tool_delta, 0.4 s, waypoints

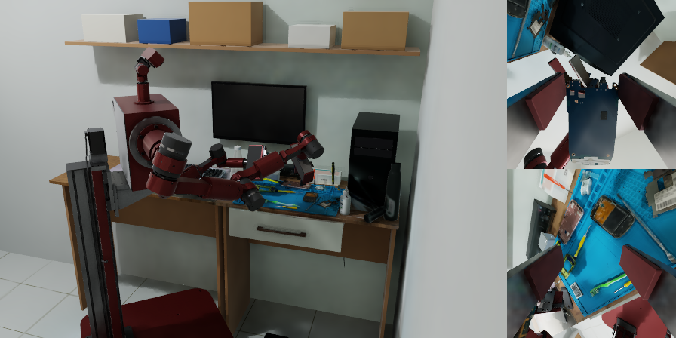R 202 720 1876, 2 80 60, 33 56 -76, 64. L 110 682 1947, 91 -14 -40, 12 -83 55, 55. Camera 848, 0 34 94, 100 0 0

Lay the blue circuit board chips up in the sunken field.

R444431466534480534499 L500500500500500500488
